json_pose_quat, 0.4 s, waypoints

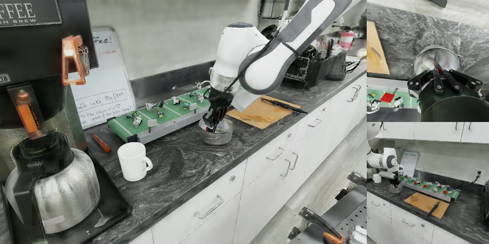R 537 214 34, 16 6 -98, -33 94 0, 8. Camera 46 625 425, 75 -45 -49, -52 -86 -1
{"arm": {"position": [0.537, 0.214, 0.034], "rotation": [0.086, -0.169, 0.982, 0.015], "gripper": 0.008}}

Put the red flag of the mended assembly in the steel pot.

{"arm": {"position": [0.536, 0.214, 0.035], "rotation": [0.084, -0.169, 0.982, 0.015], "gripper": 0.000}}
